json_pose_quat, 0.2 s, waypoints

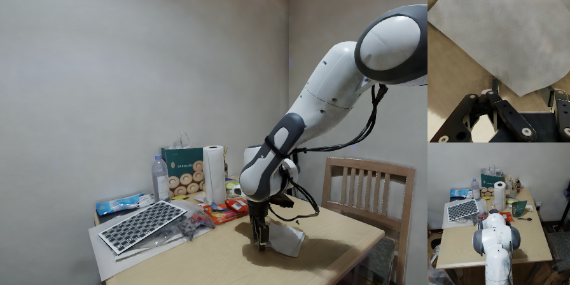R 635 -36 10, 0 -1 -100, -87 50 -1, 61. Camera 170 464 474, 81 -57 -15, -58 -81 -5
{"arm": {"position": [0.635, -0.036, 0.010], "rotation": [0.003, 0.502, -0.865, 0.005], "gripper": 0.061}}

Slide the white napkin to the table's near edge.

{"arm": {"position": [0.628, -0.089, 0.016], "rotation": [0.001, 0.399, -0.917, 0.001], "gripper": 0.060}}
